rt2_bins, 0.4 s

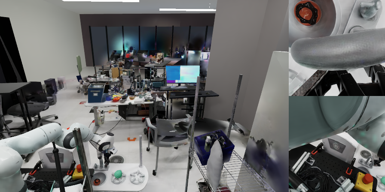R 614 -269 -325, -3 20 -98, 91 42 6, 38. Camera -531 -693 799, 94 4 -34, 5 -100 0

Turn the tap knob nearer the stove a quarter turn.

0 136 125 128 125 120 139 145
